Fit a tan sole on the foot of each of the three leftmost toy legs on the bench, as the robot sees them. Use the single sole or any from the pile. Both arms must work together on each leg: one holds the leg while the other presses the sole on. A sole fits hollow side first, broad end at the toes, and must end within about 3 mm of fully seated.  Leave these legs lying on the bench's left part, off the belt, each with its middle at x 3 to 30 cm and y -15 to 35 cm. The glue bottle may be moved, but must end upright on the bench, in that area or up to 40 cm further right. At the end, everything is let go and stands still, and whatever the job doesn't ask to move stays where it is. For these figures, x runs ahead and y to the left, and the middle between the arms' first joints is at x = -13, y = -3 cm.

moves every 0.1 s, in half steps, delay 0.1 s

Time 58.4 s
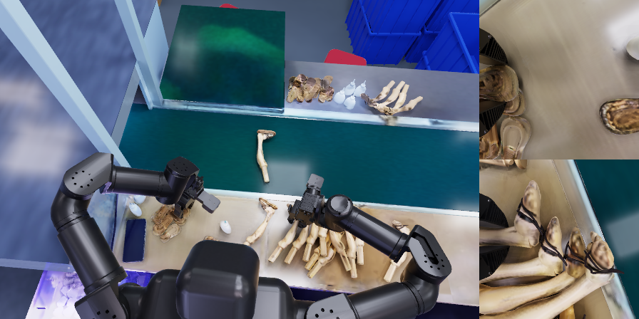C561 R554779339497600502591504459021e615697282 L448781349482597484449476417044e397675326

R470460505519502519490 L564448532505482479490
R474478500515502516490 L557462527503484481490
R474480500517502516490 L557464525503484481490
R472480501517502518490 L561462527503484481490
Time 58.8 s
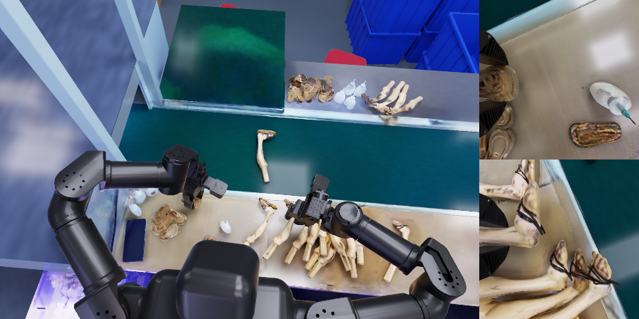C561 R548771341483597517588523459021e618695273 L461770355498599484458485411044e397674325

R475484498515502516490 L556466523503486483490
R476484500515502516490 L556466523503486483490e503518508
R473482498517502518490 L561464525501484482490e503522508
R477484498515502516490 L558466523501484482490
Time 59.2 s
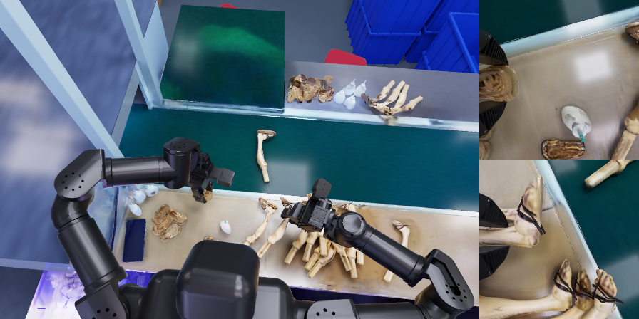C561 R542767341471591529584539461021e620695266 L472763359512598486467490406044e398675327

R475484498515502516490 L558464523503484481490
R473482498517502518490 L562462522503484479490
R475484496515502516490 L556464523503486481490
R475486496515502516490 L554466524501486484490
